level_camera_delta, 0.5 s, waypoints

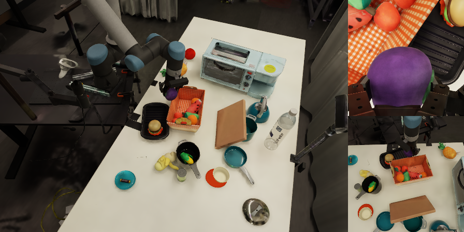R -20 892 815, -11 99 2, -92 -9 -38, 56. Camera 1056, 0 80 59, 100 0 0

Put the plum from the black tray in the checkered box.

R591524528500506508460
